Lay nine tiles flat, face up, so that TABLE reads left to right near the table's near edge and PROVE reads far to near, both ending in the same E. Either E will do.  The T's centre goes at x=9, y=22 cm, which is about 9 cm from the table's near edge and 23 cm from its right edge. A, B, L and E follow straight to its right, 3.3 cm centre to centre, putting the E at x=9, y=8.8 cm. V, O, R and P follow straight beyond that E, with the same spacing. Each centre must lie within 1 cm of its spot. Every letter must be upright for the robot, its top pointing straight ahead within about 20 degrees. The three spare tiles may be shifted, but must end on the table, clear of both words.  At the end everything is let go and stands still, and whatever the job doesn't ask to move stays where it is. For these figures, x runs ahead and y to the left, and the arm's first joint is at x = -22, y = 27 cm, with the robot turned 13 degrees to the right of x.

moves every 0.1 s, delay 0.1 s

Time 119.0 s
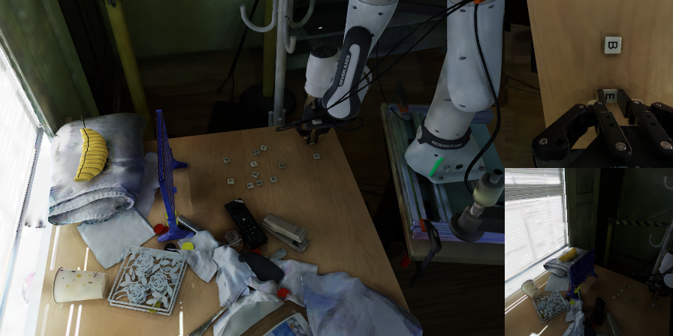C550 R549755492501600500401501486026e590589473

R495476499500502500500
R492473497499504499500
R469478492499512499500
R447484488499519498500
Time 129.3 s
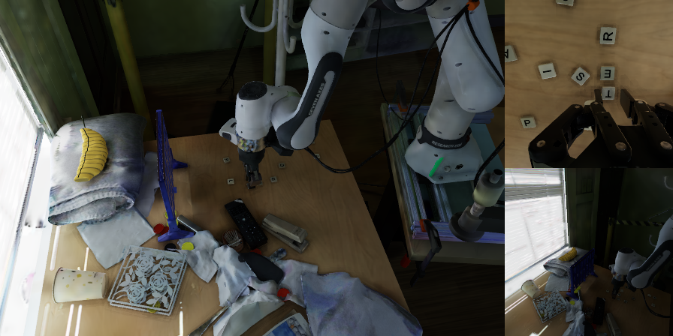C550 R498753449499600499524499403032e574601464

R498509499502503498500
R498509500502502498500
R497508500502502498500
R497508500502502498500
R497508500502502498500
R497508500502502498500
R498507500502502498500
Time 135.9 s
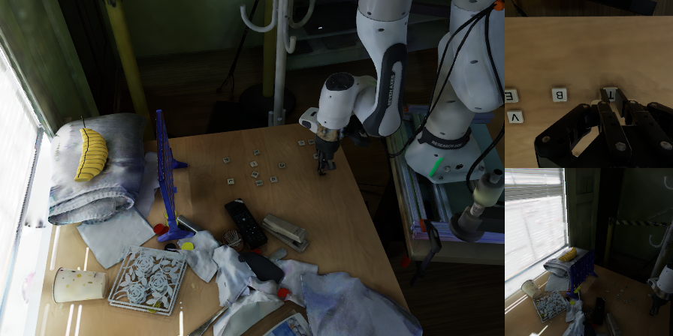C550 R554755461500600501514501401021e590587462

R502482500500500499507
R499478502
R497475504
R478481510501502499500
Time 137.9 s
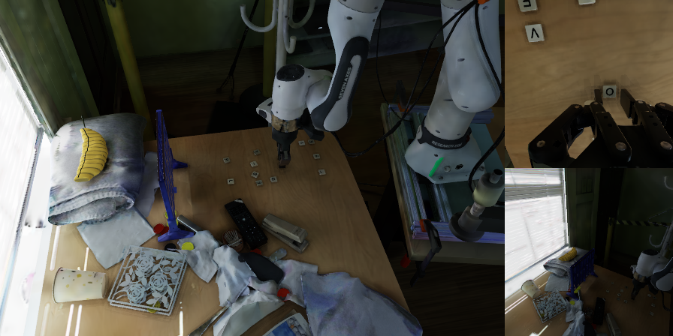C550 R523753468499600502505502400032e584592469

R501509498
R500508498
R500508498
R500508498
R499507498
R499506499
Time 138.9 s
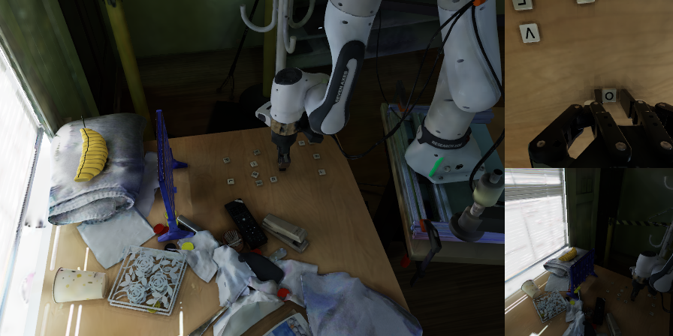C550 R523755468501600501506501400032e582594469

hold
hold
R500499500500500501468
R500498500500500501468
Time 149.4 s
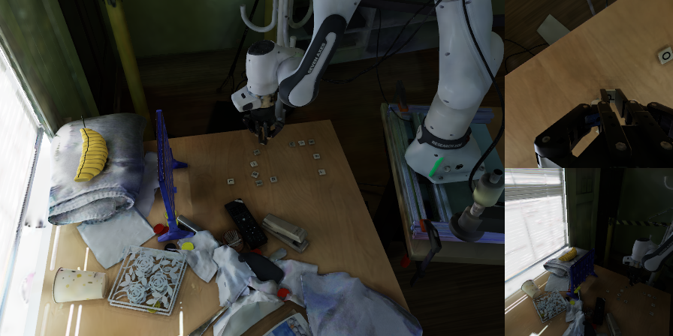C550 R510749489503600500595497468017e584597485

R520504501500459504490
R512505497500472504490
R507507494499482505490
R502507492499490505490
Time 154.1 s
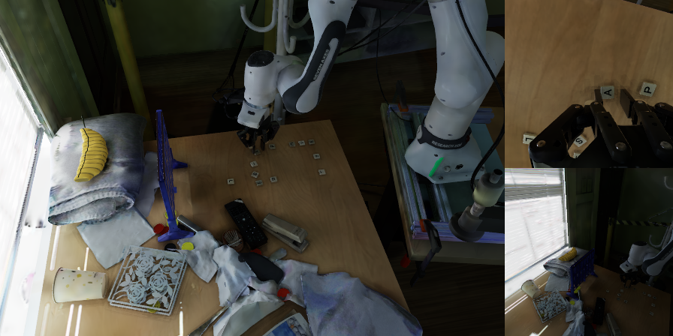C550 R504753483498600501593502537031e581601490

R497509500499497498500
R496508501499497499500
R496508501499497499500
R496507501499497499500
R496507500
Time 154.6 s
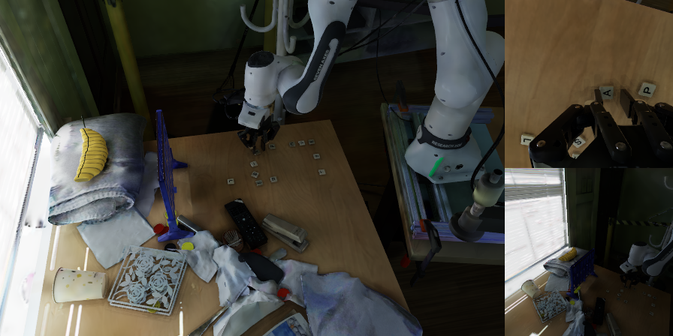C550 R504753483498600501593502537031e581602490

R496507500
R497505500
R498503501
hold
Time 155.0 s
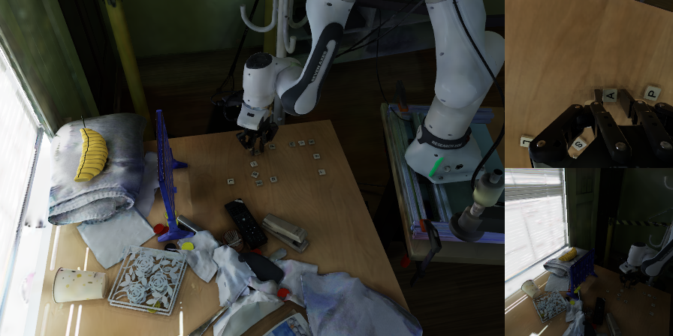C550 R503755483498600500592502539031e580603491

hold
R501498500
R502498500
R502498499
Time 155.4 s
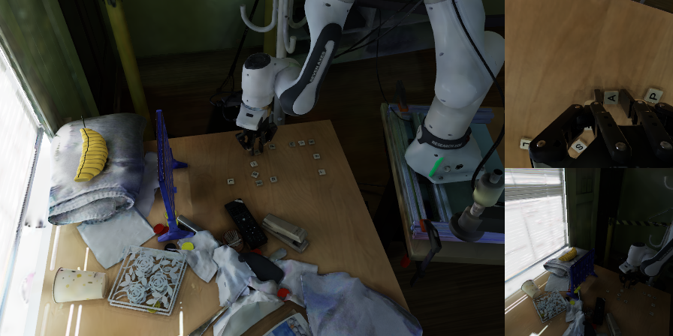C550 R503755484498600500592501540031e579604491

R501498499
R501498499
R501498499
R501498499
R501498499
R501498499500501500468
R501499499500501500468
R501498499500501500472
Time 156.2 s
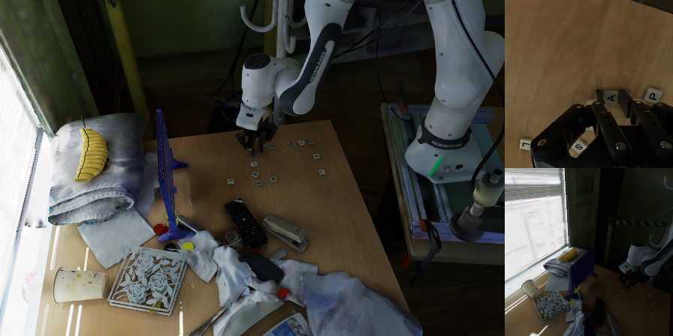C550 R503755484499600500592501540018e579604491

R502498499500501500481
R502490499500501500483
R502482499500501499483
R506476498500501499483
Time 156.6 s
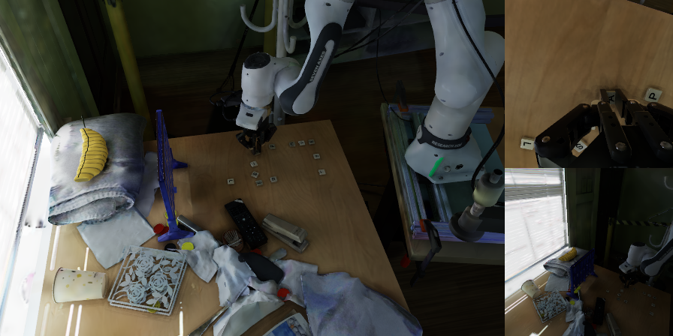C550 R502755484499600500592501539017e580603491

R512472498500501500490
R534474494499504500490
R556477490499507500490
R582480485500511500490
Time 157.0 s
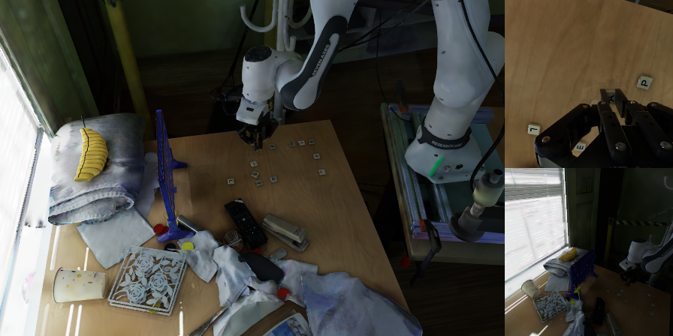C550 R507747481500600500593500536017e586597487

R599482480500514502490
R604489478501516503490
R602496479502517503490
R584504484502515503490
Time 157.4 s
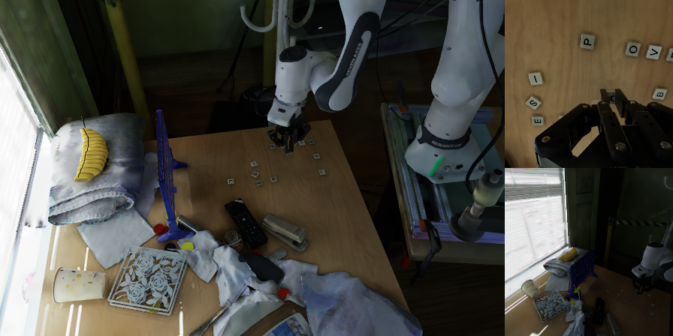C550 R535746473502600499597498525017e596588480

R564511489501512504490
R538514493501508504490
R519517494499506504490
R505515494498504503490
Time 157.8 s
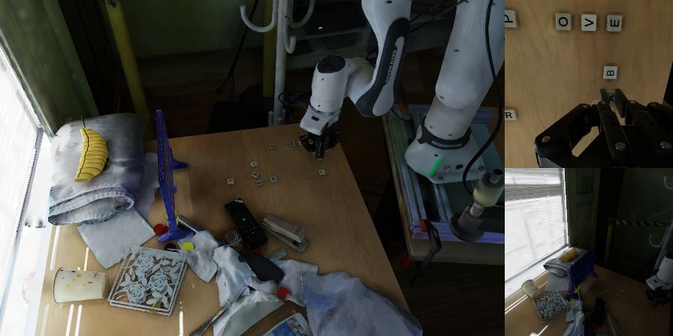C550 R552749471502600502599498517017e600584475

R498514494498503503490
R496513494497502502490
R494512495497502502490
R493511495497502502490
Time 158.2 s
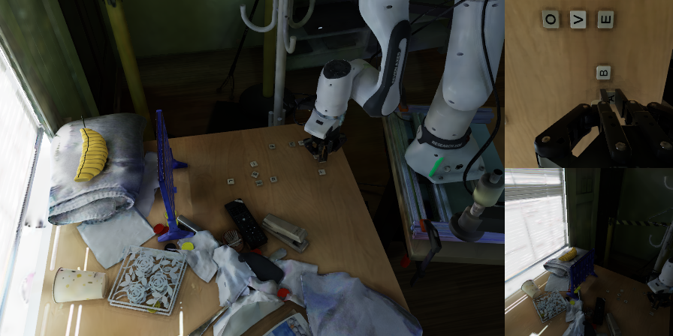C550 R554752471501600503599499515017e596586474

R493510496497502502490
R494509495497501502490
R494508495497501502490
R494507495497501503490
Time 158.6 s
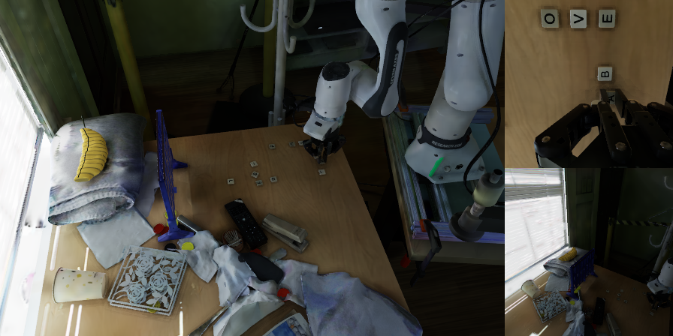C550 R554753471501600502599498515017e594587474

R494506495498501503490
R495505496498501502490
R495505495497501502490e492506508
R495504496497501502490e493506509
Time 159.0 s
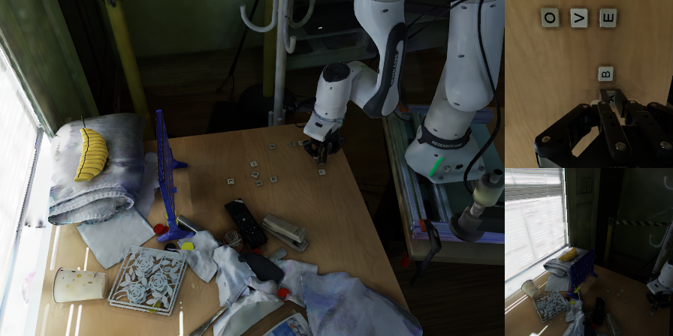C550 R553754471500600503599499515017e593588474

R496504497497501502490
R497504497
R498502498
hold
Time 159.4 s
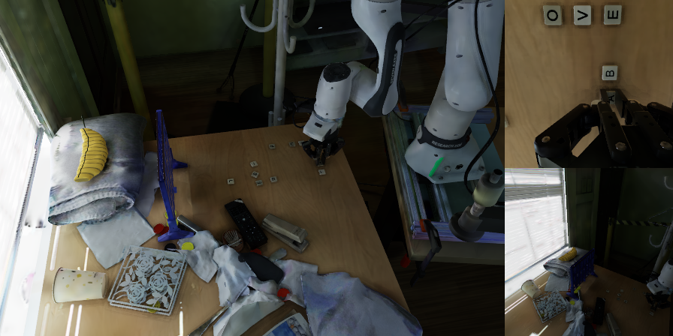C550 R553755470499600500599501514017e592589476

hold
hold
hold
hold
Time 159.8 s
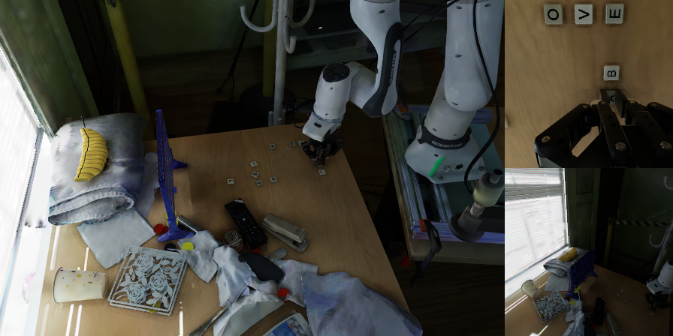C550 R552755470499600500599501514017e591589476

hold
hold
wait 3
R501498501501500500515
R501497501501500500515
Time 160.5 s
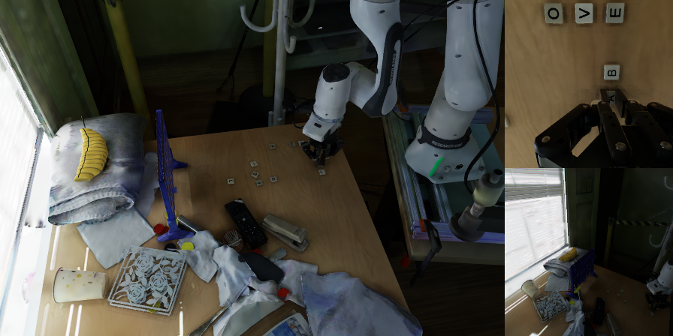C550 R552755470499600500599501514017e591589477

R501489501501500500515
R501482500501500499508
R500478501
R500477503
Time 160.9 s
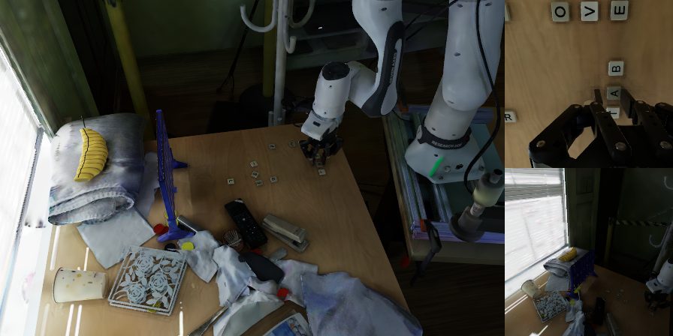C550 R550752468498600499599503513032e594588477

R485482500
R470489495502498498500
R447495487
R428500482
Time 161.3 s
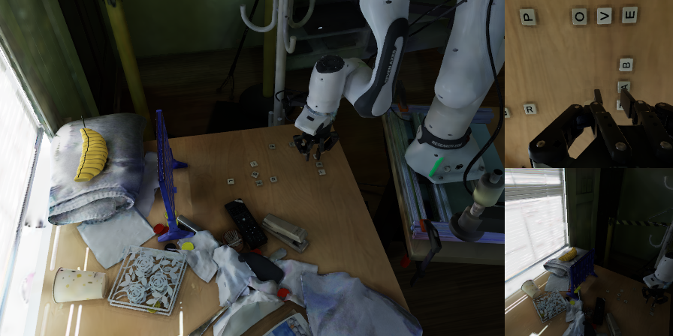C550 R542746468497600502599503513032e598585475

R415505476499498497500
R410510471497499496500
R408515468496500496500
R408518467496500495500
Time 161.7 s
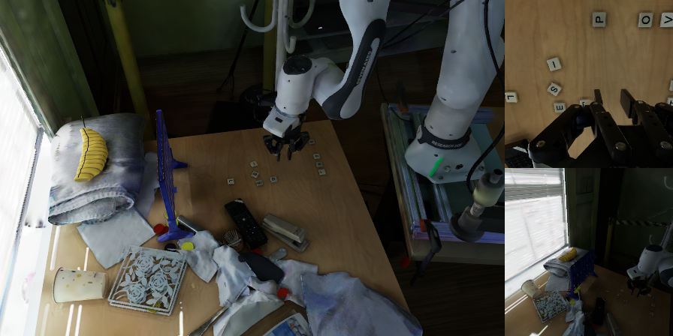C550 R519743464495600504599505514032e592589476

R413523468496501495500
R417526469497501495500
R433529474497501495500
R447531479497501495500
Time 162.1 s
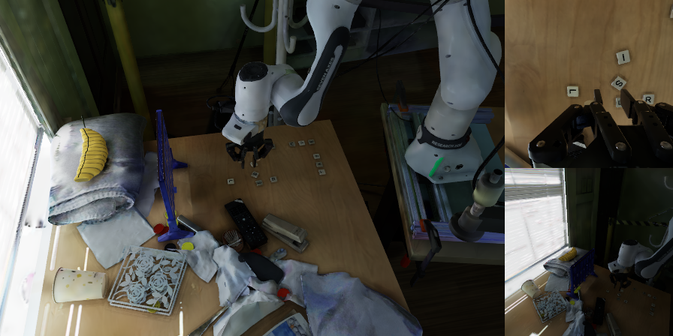C550 R493743458495600503599505515032e579599479

R466531485498501495500
R481529489498501495500
R492526492499501495500
R498523494500500496500
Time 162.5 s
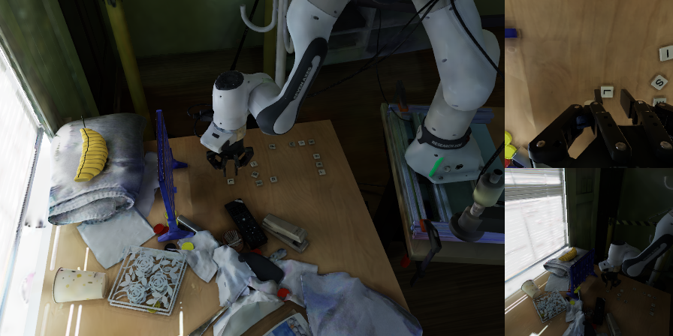C550 R481749455496600500599504514032e570608480

R502520495500500496500
R503518495500500496500
R504516495500500497500
R504516495500500497500
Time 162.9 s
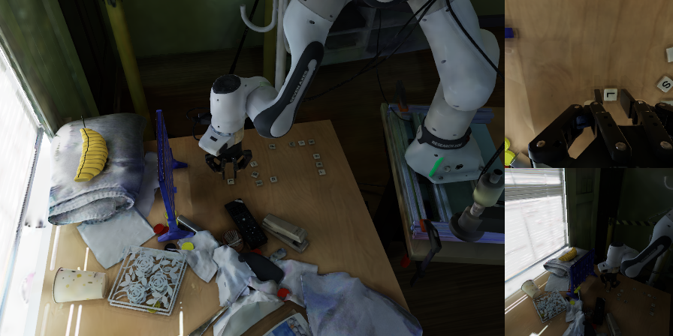C550 R481751455497600500599503513032e569610480

R504515495
R504515494
R504514494
R503513494
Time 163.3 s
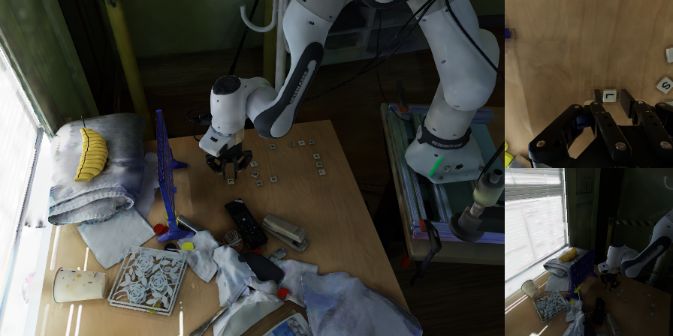C550 R482752455497600500599503513032e569610480

R503513495
R503513495
R502511495
R501508495
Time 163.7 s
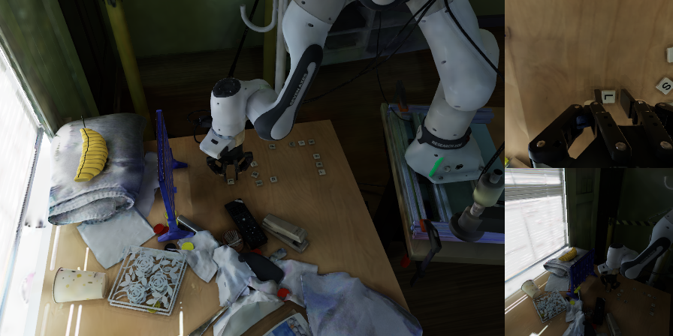C550 R483754454498600501599502514032e568611479

R499504497
hold
hold
R501499501
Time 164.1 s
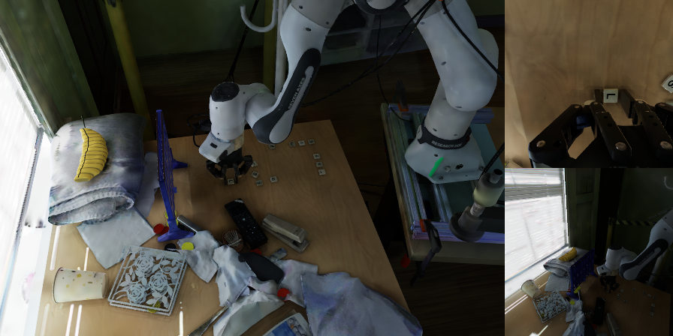C550 R482755453499600500599501513032e567613478

R502499501
R502499500
R502499500
R502499500
R502499500
R502499500
R502499500
R502499500500499500468
R502499500500499500468
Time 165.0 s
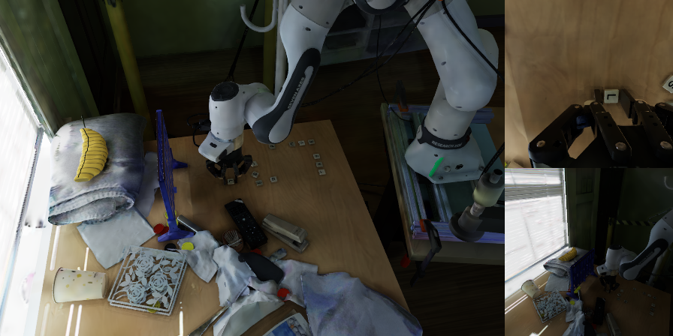C550 R482755453499600500599501513030e567613478

R502498500500499500472
R502498500500500500481
R502490500500500500483
R502482500500500500483
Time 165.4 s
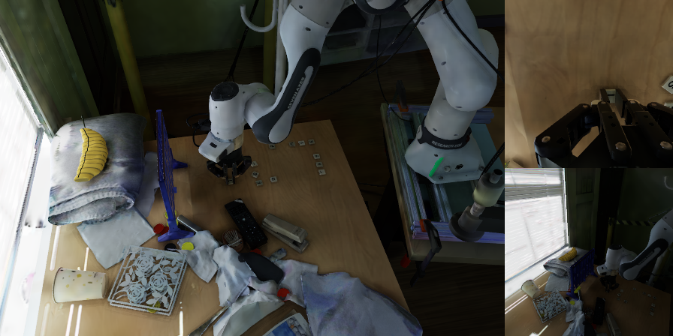C550 R482755453499600500599501514017e567612478

R504476502500503500483
R507472503500506500490
R519474509500520500490
R530478514501533499490
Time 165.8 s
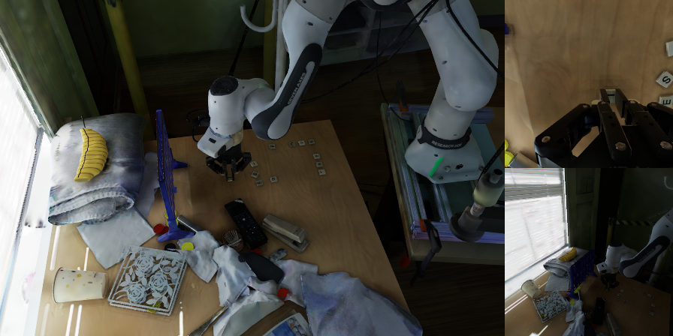C550 R482750453499600500599501510017e569609478

R543483521501551499490
R552487526501563500490
R556490529502571502490
R558491530503575503490
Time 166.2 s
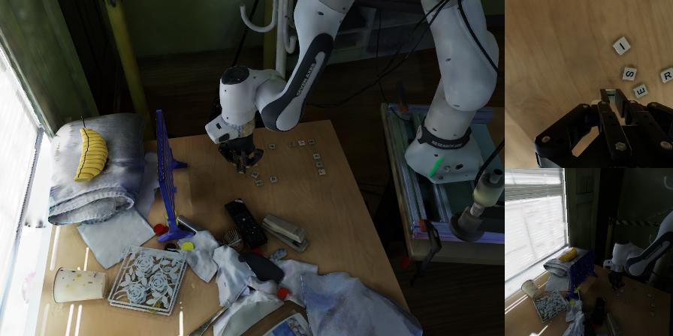C550 R496747460502600499589498454017e576601476

R559491528503576503490
R558491526503577503490
R557491525502577503490
R556491525502577503490
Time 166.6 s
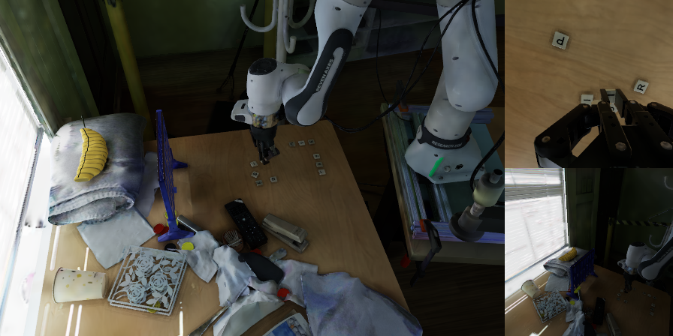C550 R512747467503600500540499408017e583594472

R556491526502577503490
R556492526502577503490
R555492525502577503490
R555493524502576502490
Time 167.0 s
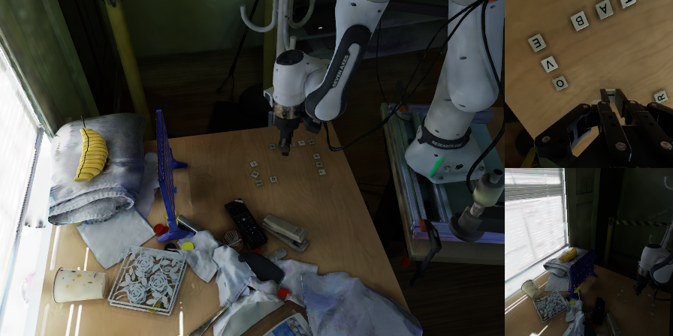C550 R531747476504600499454501411017e592587469

R551496522502572502490
R547499521502567502490
R536504516502554503490
R528508512502544503490
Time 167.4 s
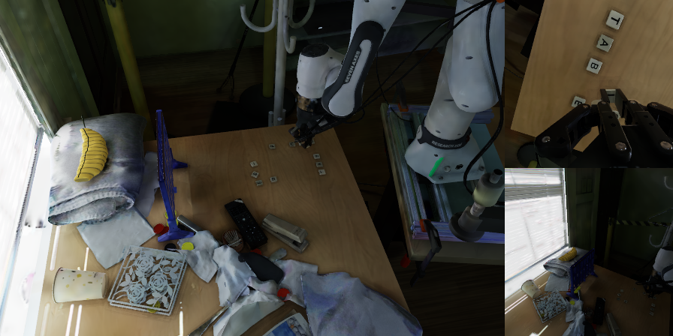C550 R545747482504600498411502454017e597585468

R516511507502529502490
R508512504502519502490
R501513502502511502490
R498513502502507502490
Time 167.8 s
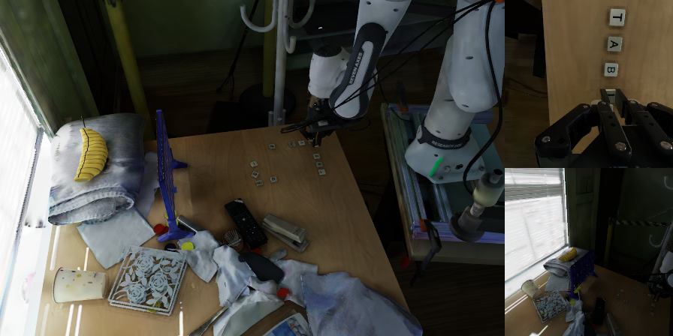C550 R551750484502600498402502481017e597585468

R496512500501504501490
R496511500501503501490
R494509499501503501490
R493509499501503502490
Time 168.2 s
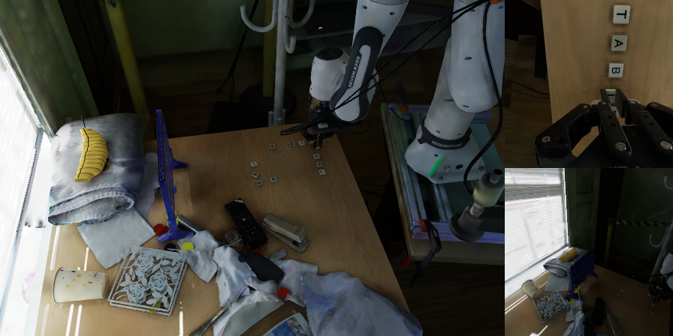C550 R553752484503600499401502484017e594586469

R492508499501503502490
R492508499501503502490
R492507499
R491506499
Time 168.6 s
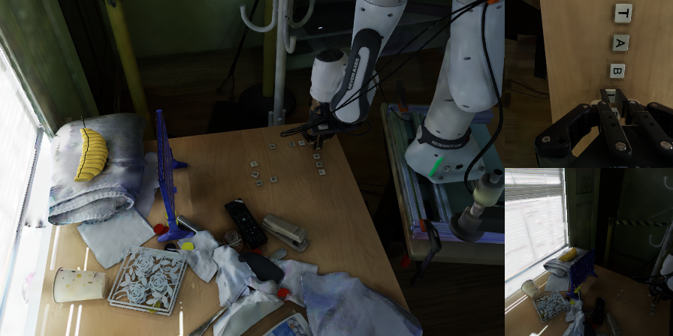C550 R553753485502600499401502484017e593587469

R491505499
R491504498
R493504499
R496503499
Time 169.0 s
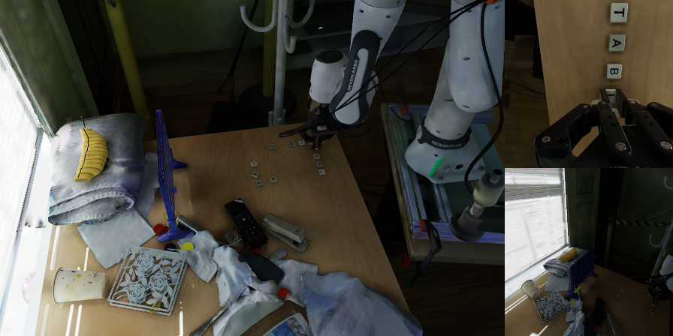C550 R552754484501600500401501486017e592587469

R498502500
hold
hold
hold
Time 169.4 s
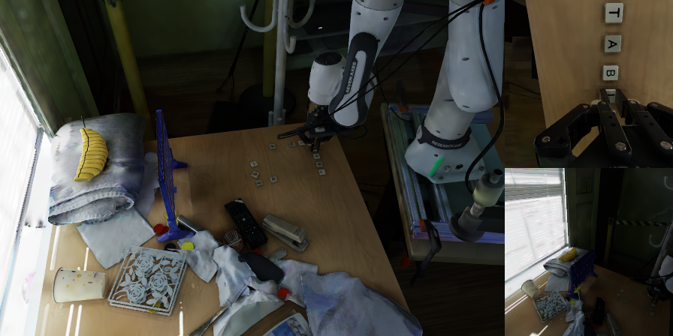C550 R551755484501600500401501487017e590588469

hold
hold
hold
R500498500499499500515
R500497500499499500515
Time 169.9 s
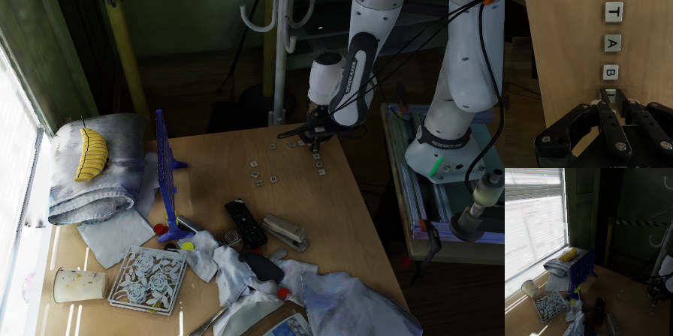C550 R551755484501600500401501487017e591588470

R500490501500499500515
R501482501500499500507
R498476498
R498473494
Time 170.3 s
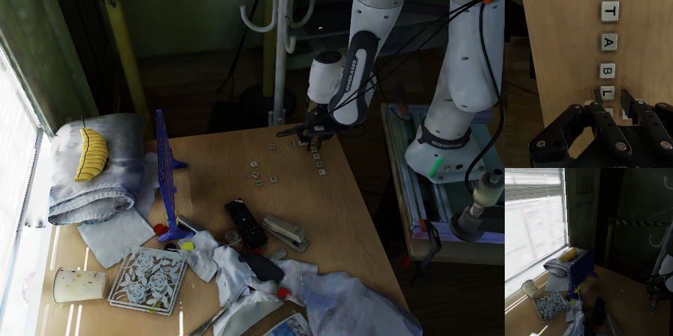C550 R549753485500600500401500487032e592587470

R486478479500498498500
R474483465
R456491448499498498500
R443496439499498498500
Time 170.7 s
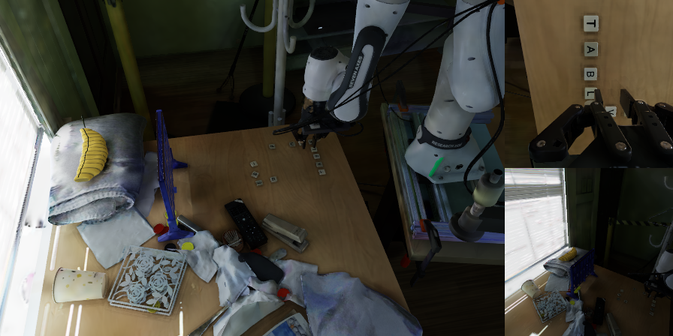C550 R543748479499600500401499485031e595585466

R438503438500498497500
R437510440500498496500
R448517452501499496500
R458520464501499496500
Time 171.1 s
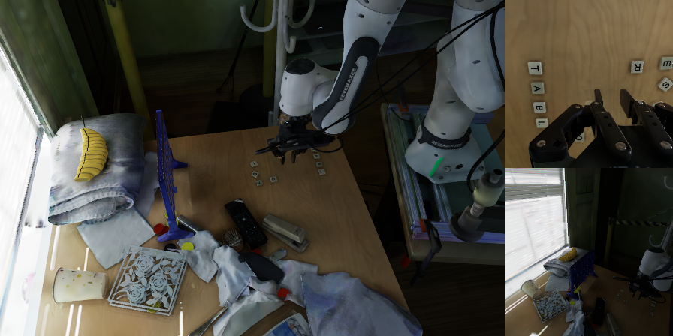C550 R522746459498600499402498482031e590588458

R474521479501499496500
R486520489501500496500
R494516496501500496500
R499513498501500497500
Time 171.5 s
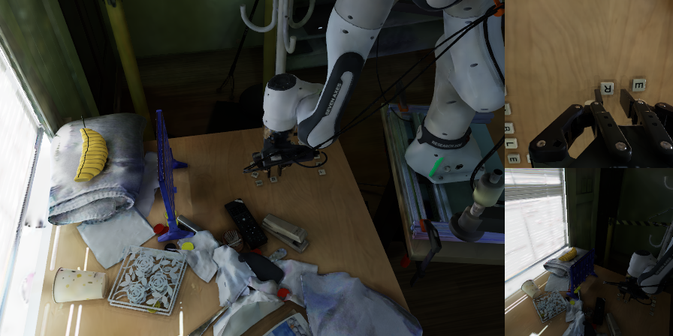C550 R516751454499600499402499482031e583593456

R501509498
R501507498
R501506497
R501505497
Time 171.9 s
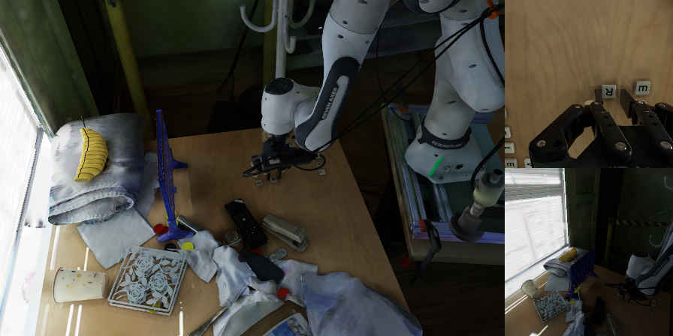C550 R516754454500600499402500482031e580595455

R501505497
R501504497
R501504497
R500503497
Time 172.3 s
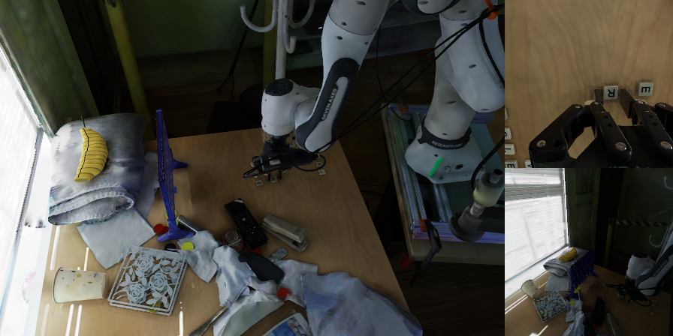C550 R516754454501600499402501482031e580595455

R500502497
R499502497
R499502497
R499502497
R499502498
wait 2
